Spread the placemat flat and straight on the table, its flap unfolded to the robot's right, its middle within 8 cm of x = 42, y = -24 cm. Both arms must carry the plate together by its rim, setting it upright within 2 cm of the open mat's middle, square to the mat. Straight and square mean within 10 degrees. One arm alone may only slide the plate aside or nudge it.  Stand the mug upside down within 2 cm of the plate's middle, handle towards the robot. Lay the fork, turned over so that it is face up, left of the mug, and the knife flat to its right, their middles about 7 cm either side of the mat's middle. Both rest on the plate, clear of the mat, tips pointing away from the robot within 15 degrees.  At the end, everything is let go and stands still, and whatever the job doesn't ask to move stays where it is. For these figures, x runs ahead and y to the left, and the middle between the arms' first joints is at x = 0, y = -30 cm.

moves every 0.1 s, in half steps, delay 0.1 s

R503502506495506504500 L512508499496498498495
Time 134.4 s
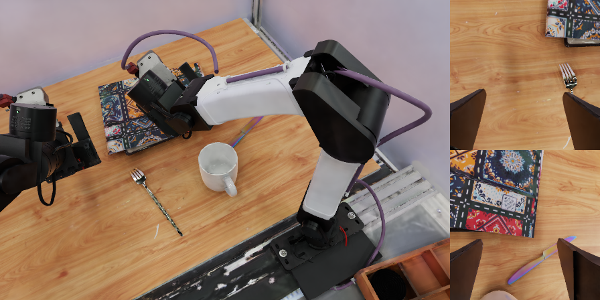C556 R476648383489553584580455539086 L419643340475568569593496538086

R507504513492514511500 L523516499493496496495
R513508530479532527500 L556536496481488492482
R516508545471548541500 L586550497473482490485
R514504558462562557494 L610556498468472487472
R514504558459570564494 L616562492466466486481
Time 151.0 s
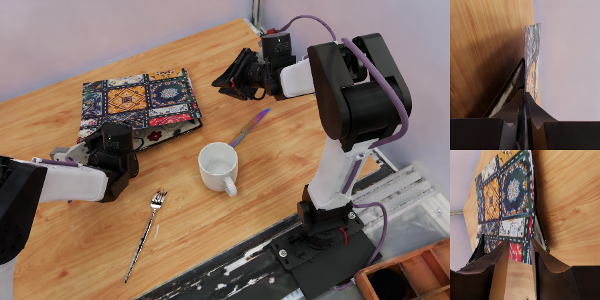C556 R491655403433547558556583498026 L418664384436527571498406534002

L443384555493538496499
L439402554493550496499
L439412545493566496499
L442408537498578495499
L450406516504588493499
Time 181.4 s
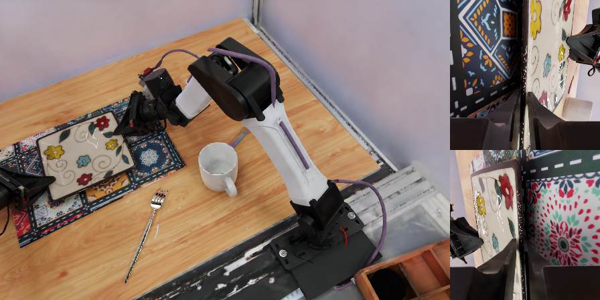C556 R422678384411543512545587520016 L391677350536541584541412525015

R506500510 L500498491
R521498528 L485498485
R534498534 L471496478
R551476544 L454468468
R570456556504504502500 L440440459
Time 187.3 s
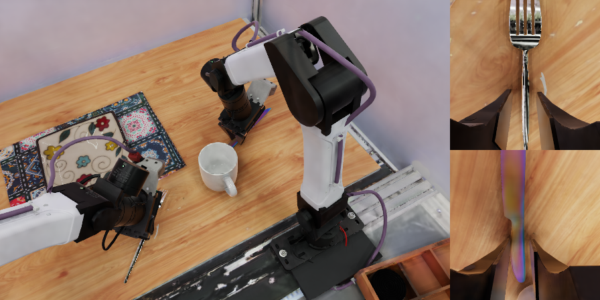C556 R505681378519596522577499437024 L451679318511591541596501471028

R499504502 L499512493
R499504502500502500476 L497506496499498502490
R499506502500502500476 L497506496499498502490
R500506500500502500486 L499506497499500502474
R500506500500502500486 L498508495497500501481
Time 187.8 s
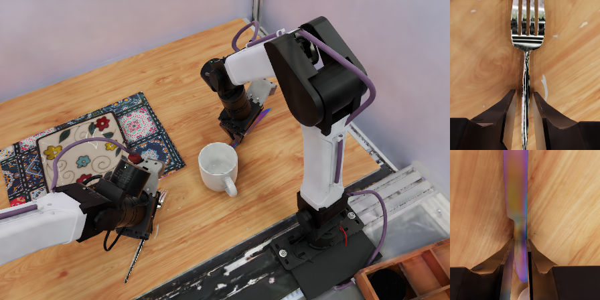C556 R505681378519596522577499437015 L451680318510591540596501474015

R500492509500500500486 L497508494496500503489
R502478517 L497508494496502503494
R493452537 L497492494498502504494
R485424558500496500490 L497476494498502504494
R444410561502474501490 L487440500498498495494
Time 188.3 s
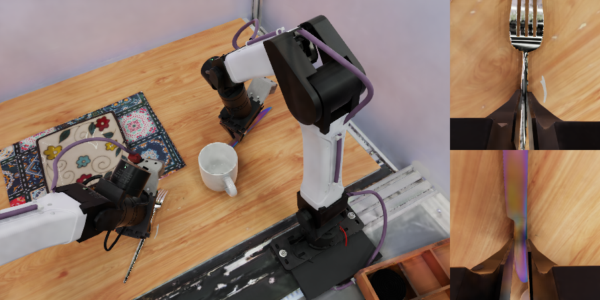C556 R505679381520596521576499435015 L451680318510591540597500474007

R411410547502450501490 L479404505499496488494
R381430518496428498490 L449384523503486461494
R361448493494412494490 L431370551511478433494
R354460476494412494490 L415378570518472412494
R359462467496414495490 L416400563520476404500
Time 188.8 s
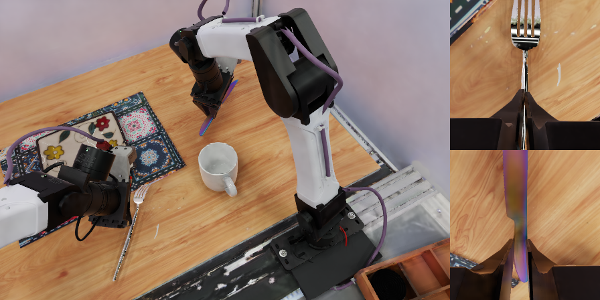C556 R486669390511595528591501460015 L441669321519589541598486487001

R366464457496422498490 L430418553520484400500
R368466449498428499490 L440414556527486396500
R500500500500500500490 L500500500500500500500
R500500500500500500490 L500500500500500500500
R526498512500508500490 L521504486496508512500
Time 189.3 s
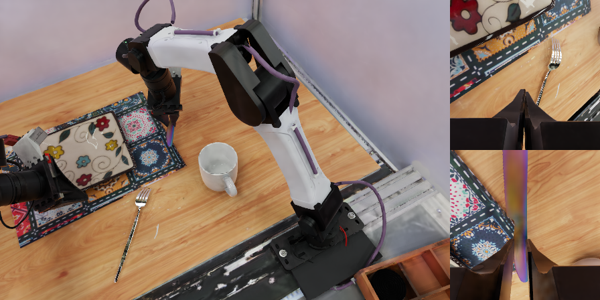C556 R465669383503596527600498494015 L424664329540576552586449507000

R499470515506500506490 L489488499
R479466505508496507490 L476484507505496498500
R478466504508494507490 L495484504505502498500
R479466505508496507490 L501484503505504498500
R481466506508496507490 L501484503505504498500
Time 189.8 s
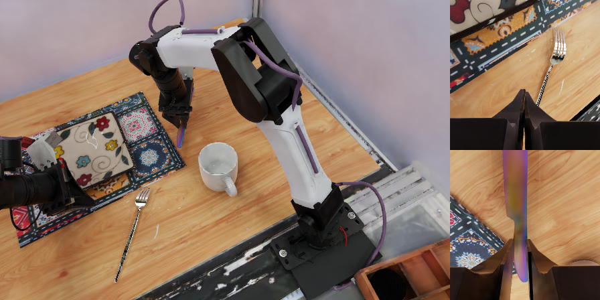C556 R469671385506597525599496490015 L425665328538578549587452508000

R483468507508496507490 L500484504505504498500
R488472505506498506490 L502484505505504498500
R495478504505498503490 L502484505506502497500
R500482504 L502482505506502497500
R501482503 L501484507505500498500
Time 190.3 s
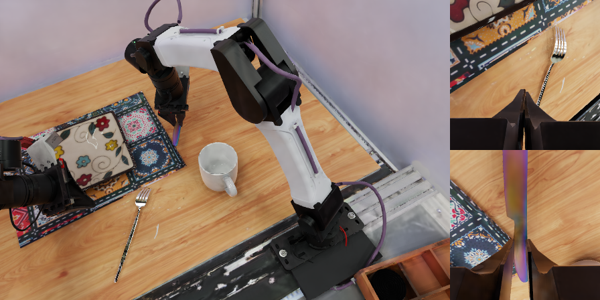C556 R467670385504596527600498491015 L425665327539578549587452507000

R501484503 L501486507
R501488503 L502490505
R504494502 L502492505
L502494505
R504504497 L502496505
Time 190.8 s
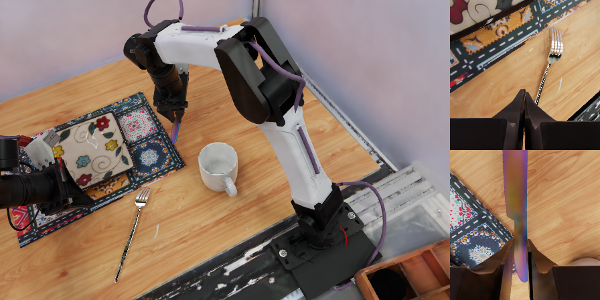C556 R466667386503596529600500491015 L425664328540577550587451506000

R504506497 L502496505
R503504499 L502496505
R501504498 L500496504
R501504498
R501504498
R501504498
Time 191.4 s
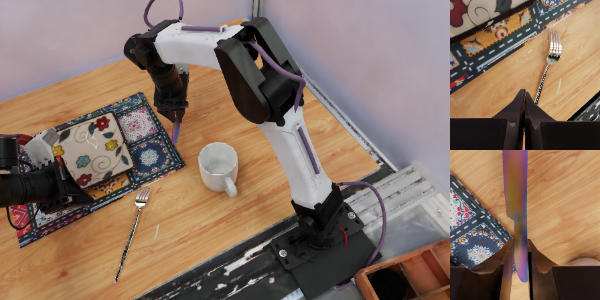C556 R467667386503596529600500491015 L425663328540577551587451505000

R501504498
R488498493500492500490 L509502496499504506514
R475492487500486500490 L519502490499508515507
R449480477499470502490 L545502476497518535513
R428468470501460503490 L567502464496526554500
R413472464501454503490 L579504454496532571517
R411490454498452499490 L573510449495532581512
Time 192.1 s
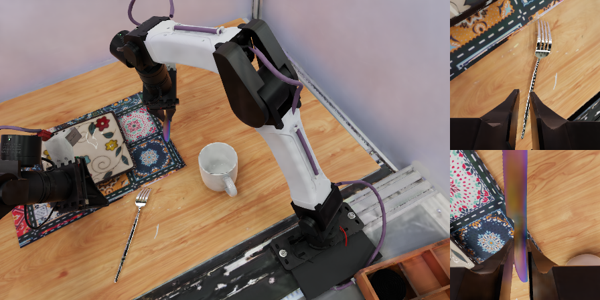C556 R459660383497595532600502505015 L435662326535581547593463495015

R412516448492456493490 L540536456495522572512
R414530444490460493490 L509560466493512562505
R410534444490464493490 L477582479491502545500
R409534442489466494490 L464586487491496534500
R412538443491470495490 L467564489495496522500
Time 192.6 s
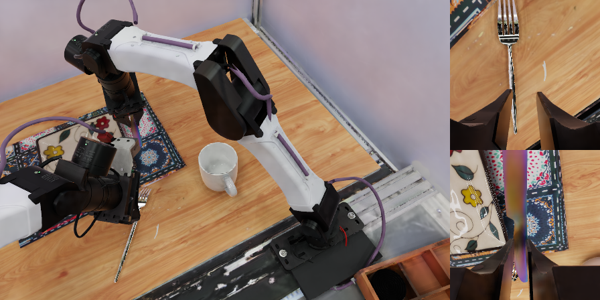C556 R440656375487593533595502531015 L447665320516589543598492480028

R422546446491472495490 L476548489496500516500
R453564461490482493490 L482536490497500514500
R475576475490488493490 L485532490496502512500
R492578489490494493490 L484534487495502513500
R497578496491498495490 L484534487495502513500
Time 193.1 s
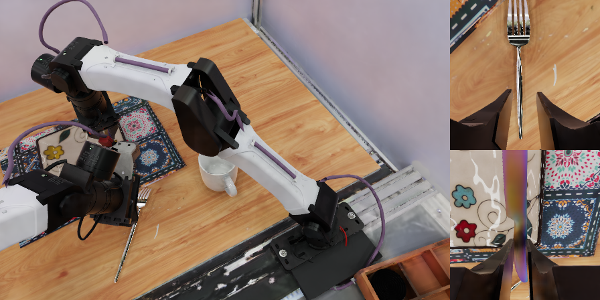C556 R428660367483594531590502544015 L445668320513589544598495481028

R495568497490498497490 L485532485494502511500
R492556498492500498490 L490520490496502507500
R488540501493500501490 L495508497
R490538501493500501490
R491538500493500501490
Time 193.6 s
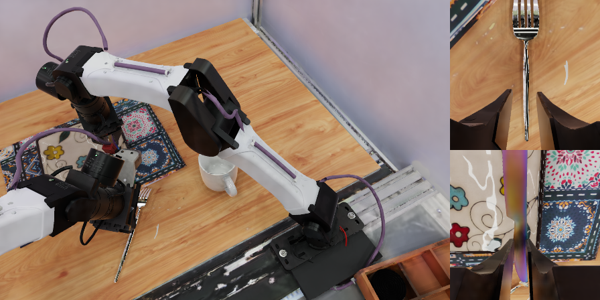C556 R429664367485594530589500545015 L443672319508591541598500480028

R491538500493500501490
R493538501493500501490
R497532501
R503522499
R503508499
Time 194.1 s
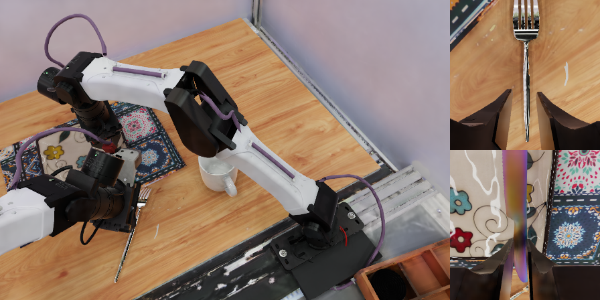C556 R427668366484595527589502545015 L443672319508591542598500480028

R504500502
R504496502
R504496502
R502496501
R500494500
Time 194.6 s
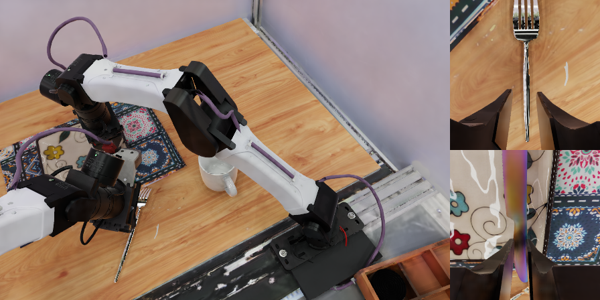C556 R427670366484595526589502545015 L443672319508591542598500480028

R500494500
R500494500
R500494500
R500494500
R500494500
R502494501
R502494501
R500494500
R500494500
R502494501
R504502500502502496490 L502514501499498502500
R510510499 L504528505496496503500
R510518499501504494490 L506540506496496503500
R513526500501504494490 L507544508
R507520504 L507536508
R507524504 L505528507
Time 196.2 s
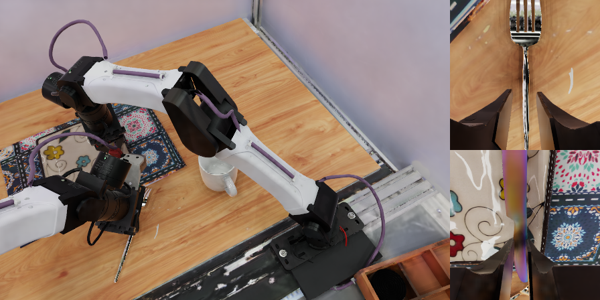C556 R429672366487596526589500545015 L443678319507592538598501480028

R502516505 L503518506
R497506505 L503508506
R494500506 L502504505
R496500507 L501504503
R497500505 L500504500502498501490
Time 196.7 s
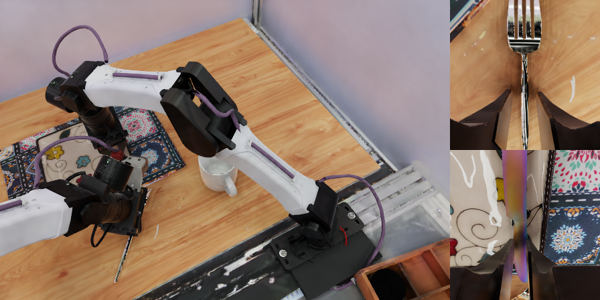C556 R429674366488596525589499545015 L444680319507592539598501480028

R499500506 L500504500502498501490
R498500504 L500504500501498503492
L501504498
R499496502 L499504497
R499496502 L499504497
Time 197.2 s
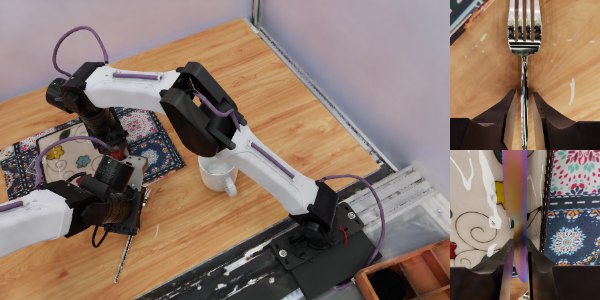C556 R429674366488596526590499544015 L444680320507591541598501481019

L499506497497500501482
R500496500 L499506497497500501482
R498494499 L495506497499500502489
R498494499 L495506497499500502494
R500494500 L493506496497500501494
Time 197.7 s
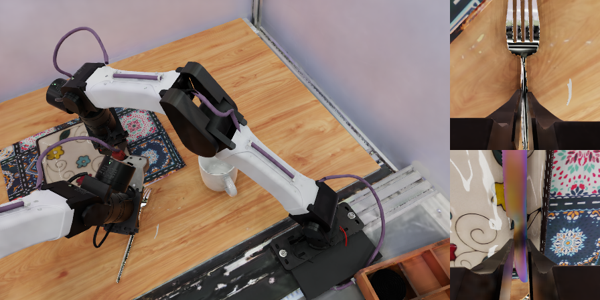C556 R429675366488596527590499544015 L445680320507591541598501481007

R500494500 L493506496497500501494
R500494500 L495506497
R498494499 L495506497
R500494500 L495506497
R500494500 L495506497
R500494500 L493506496
L493506496
L495506497
L495506497
L495506497
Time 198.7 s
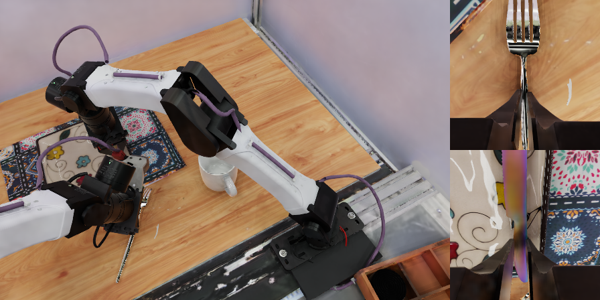C556 R429674366488595527590499544015 L445680320507591541598501481007

R498506499 L493496496
R495510497 L494486494
R495510497499500497515 L492476493
R495508497499500497515 L493464492
R495508497499500497514 L491448486
R496512498 L491434479
R500518496 L492418477
R500518496 L497406480
